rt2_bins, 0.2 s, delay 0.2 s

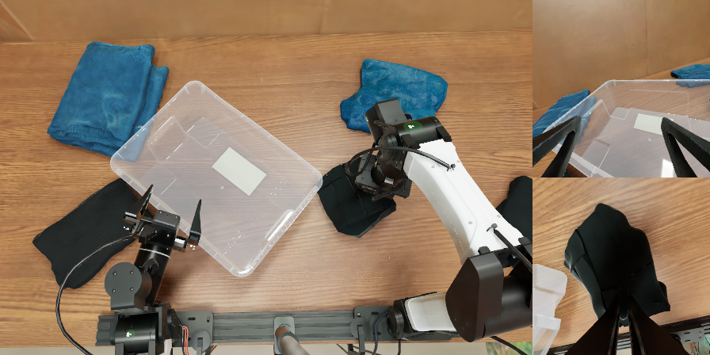R 271 -198 116, -2 -1 -100, -33 -94 2, 9. L 239 207 188, 96 -27 -5, -27 -94 -21, 92. Camera 30 35 898, 33 -1 -94, -3 -100 0

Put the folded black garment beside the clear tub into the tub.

0 127 128 152 132 115 124 255 126 135 127 128 142 137 0
